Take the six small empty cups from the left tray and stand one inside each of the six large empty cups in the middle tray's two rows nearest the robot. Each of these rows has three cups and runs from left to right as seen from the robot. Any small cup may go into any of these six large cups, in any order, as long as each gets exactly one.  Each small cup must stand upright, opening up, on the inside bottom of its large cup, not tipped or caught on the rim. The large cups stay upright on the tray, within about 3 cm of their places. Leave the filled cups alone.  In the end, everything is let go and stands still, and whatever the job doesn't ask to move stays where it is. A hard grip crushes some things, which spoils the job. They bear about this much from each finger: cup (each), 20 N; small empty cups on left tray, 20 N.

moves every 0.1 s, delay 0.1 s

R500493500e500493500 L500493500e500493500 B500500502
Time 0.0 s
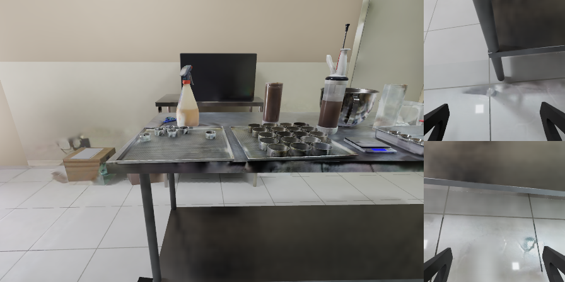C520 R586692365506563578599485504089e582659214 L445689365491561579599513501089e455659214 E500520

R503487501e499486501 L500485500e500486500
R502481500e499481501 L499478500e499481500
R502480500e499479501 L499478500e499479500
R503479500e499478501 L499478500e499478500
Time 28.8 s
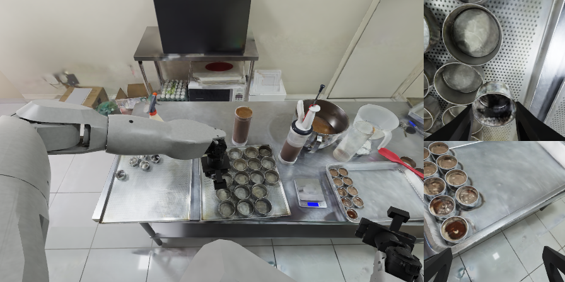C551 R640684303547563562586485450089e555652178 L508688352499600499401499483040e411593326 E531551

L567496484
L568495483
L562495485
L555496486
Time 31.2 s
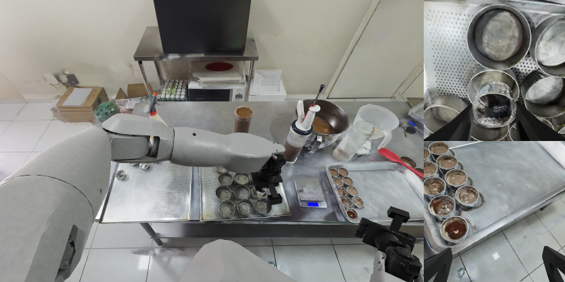C551 R640684303547563562586485450089e555652178 L547691342501600500402501483040e444606329 E531551

L500517504
L500518500
L499517496
L499514496
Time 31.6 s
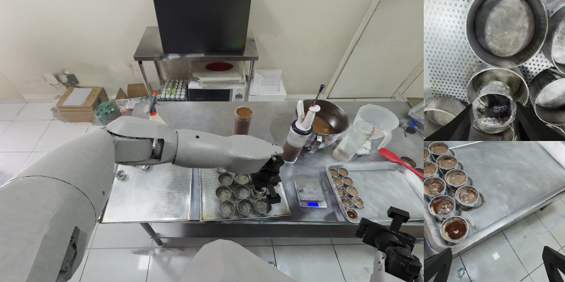C551 R640684303547563562586485450089e555652178 L548698344501600501402501482040e446608328 E531551

L500509498
L500505499
L500502499499500500514
L499500498499501500505
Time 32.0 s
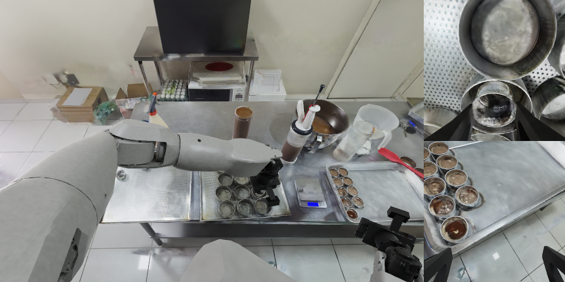C551 R640684303547563562586485450089e555652178 L548700344500600500402501482044e447609327 E531551

hold
hold
hold
hold
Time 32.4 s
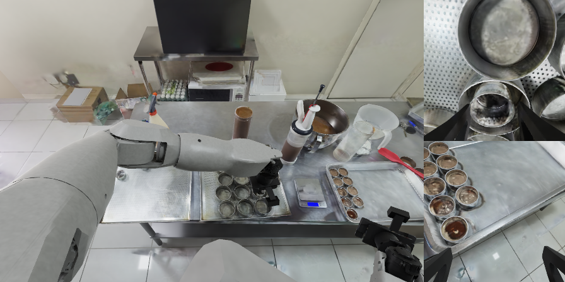C551 R640684303547563562586485450089e555652178 L548701344500600500401500483046e447609327 E531551

hold
L500496500
L500493500
L500488501
L500485501
L494481503
L489476507
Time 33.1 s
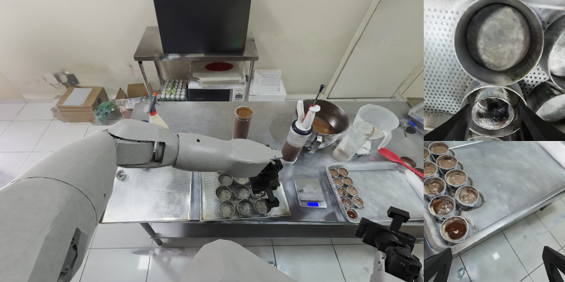C551 R640684303547563562586485450089e555652178 L547698342500600499401499484046e444608328 E531551

L475476514501501500513
L462479520501502500513
L445484524501503501508
L437488526501503501500
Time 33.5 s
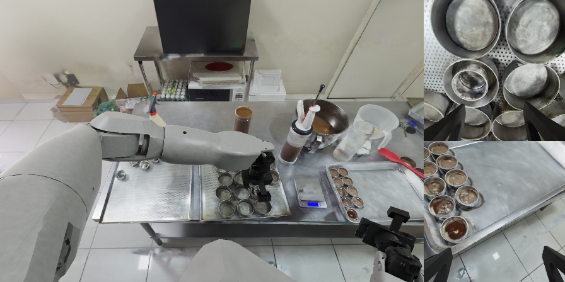C551 R640684303547563562586485450089e555652178 L534691347500600499401500488057e433602329 E531551

L456492519
L456495519501501500500
L451496518500504499500
L438496520500505500500
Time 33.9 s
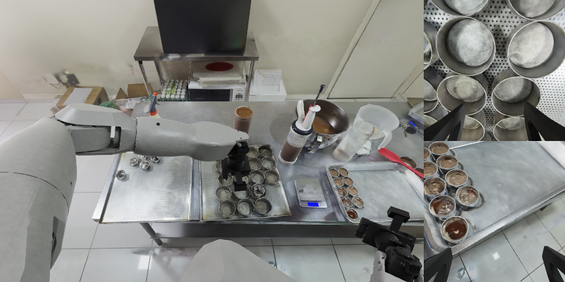C551 R640684303547563562585485450089e555652178 L518688353503600499400503494057e417595328 E531551

L425498528501503502500
L425499527501503502500
L429499523500503501500
L431498523501503501500
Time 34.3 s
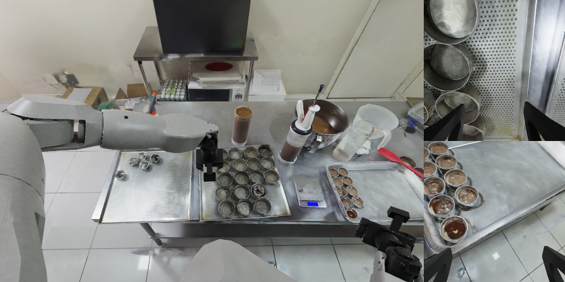C551 R640684303547563562586485450089e555652178 L491688364501600500400501499057e401586324 E531551

L431499523501504501500
L430499524500504502500
L429499524500503502500
L431497524501503501500
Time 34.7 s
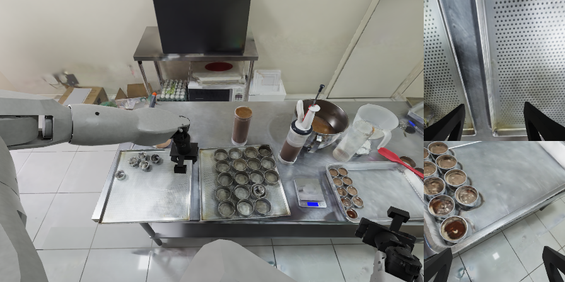C551 R640684303547563562586485450089e555652178 L466689373502600500400502507057e389579319 E531551

L431497523501503501500
L429498522500503502500
L430499523500503502500
L438499520500503501500
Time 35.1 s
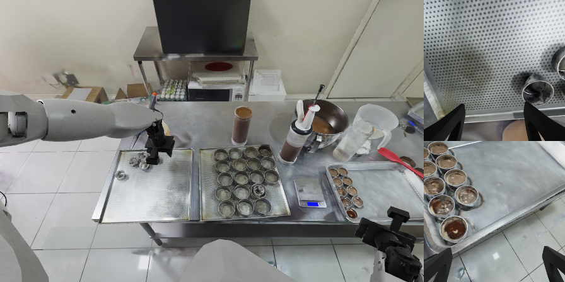C551 R640684303547563562586485450089e555652178 L440689382502600500401501513057e381573314 E531551

L445500517500503501500
L457502513
L467503510500501501500
L478505507
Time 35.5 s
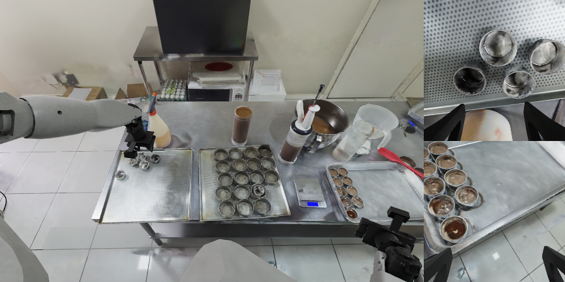C551 R640684303547563562586485450089e555652178 L422689388501600500401501516057e379571312 E531551

L486507505
L494508502
L499508500500501500500
L500504500
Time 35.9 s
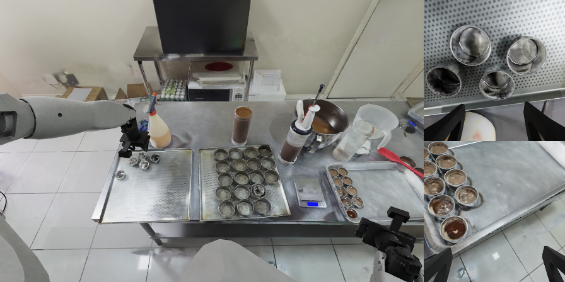C551 R640684303547563562586485450089e555652178 L419692389501600500401501517057e379571312 E531551

L500501500
hold
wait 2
L497507500
L495515499
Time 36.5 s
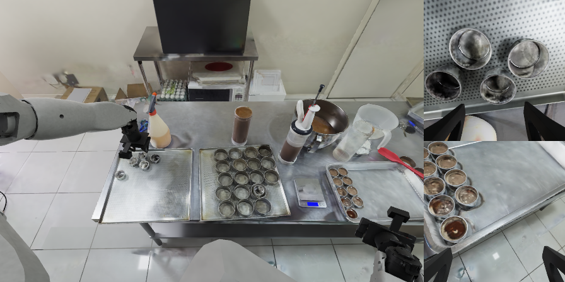C551 R640684303547563562586485450089e555652178 L418693389501600500401501517057e380573312 E531551

L496519498
L499519498
L502512500500500500495
L502506501500500500495
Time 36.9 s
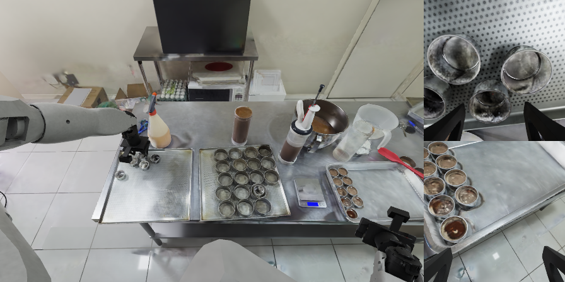C551 R640684303547563562586485450089e555652178 L417701389500600500401500517056e381575313 E531551

L501501500500500500495
L500499501500500500495
L500499500500500500495
L500499500500500500495
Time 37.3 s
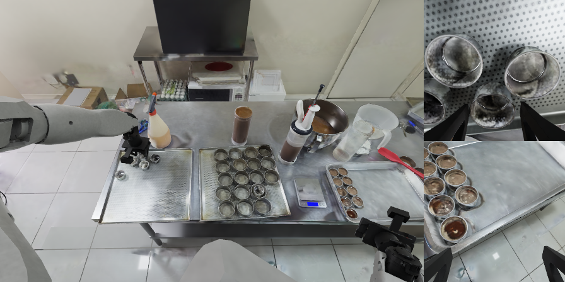C551 R640684303547563562586485450089e555652178 L417701389500600500401500517048e382576314 E531551

L500499500500500500495
L500499500500500500495
L500499500500500500495
L500498500500500500495
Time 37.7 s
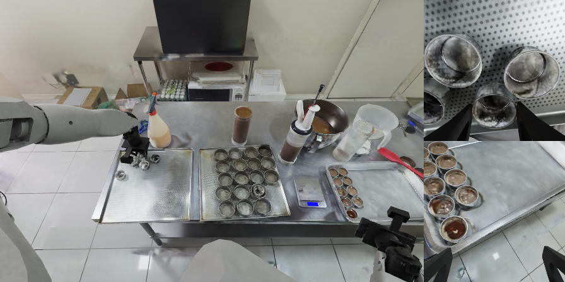C551 R640684303547563562586485450089e555652178 L417701389500600500401500517042e382576314 E531551

L500498500500501500495
L500499500500500500495
L500499500500500500495
L500494500500500500508
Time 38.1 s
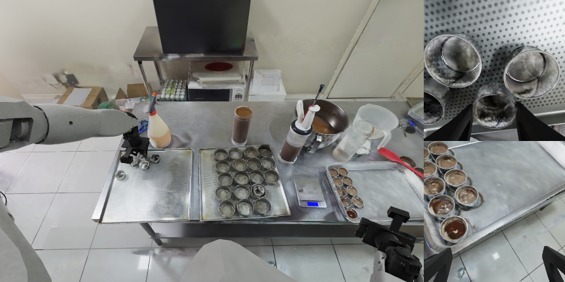C551 R640684303547563562586485450089e555652178 L417701389500600500402500517041e382576313 E531551

L500489500
L500481501
L499476501
L504472500
